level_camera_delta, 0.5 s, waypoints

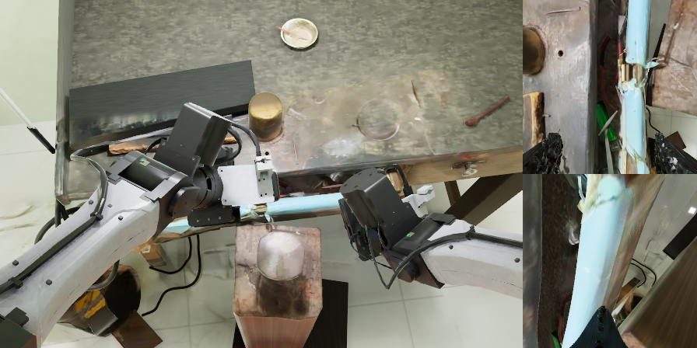R 139 840 309, -18 82 54, 31 57 -76, 0. L -59 748 314, 30 88 35, 11 34 -93, 59. Camera 836, -1 91 41, 100 1 0

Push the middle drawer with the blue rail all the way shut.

R506533486490504485501 L500500500500500500501
